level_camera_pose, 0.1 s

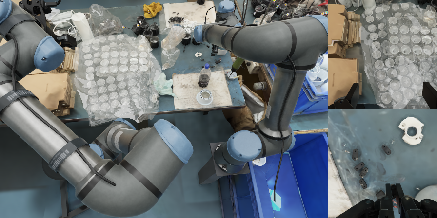R 294 900 851, 0 100 -1, 14 1 99, 9. L -389 531 534, -4 87 49, 100 0 10, 88. Camera 961, -1 89 46, 100 1 0
R573725463500600499514501599009 L403633383496587549600500510088

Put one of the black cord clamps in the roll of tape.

R573724463500600499514500599008
